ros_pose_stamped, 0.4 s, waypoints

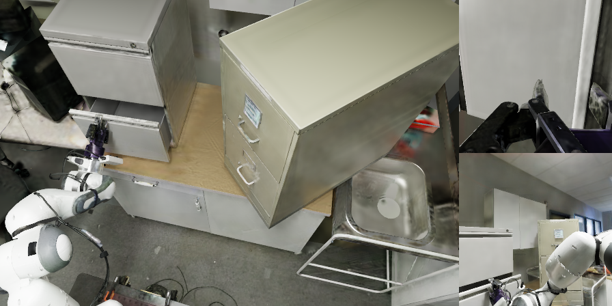R 714 291 354, 91 9 39, 39 4 -92, 50. Camera 96 -424 1420, 49 14 -86, 28 -96 0
pose: {position: {x: 0.7136, y: 0.2907, z: 0.3537}, orientation: {x: -0.407, y: 0.370, z: -0.560, w: 0.619}}
gripper: {position: 0.0500}

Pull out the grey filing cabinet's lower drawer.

pose: {position: {x: 0.6471, y: 0.2851, z: 0.3711}, orientation: {x: -0.400, y: 0.362, z: -0.569, w: 0.621}}
gripper: {position: 0.0503}
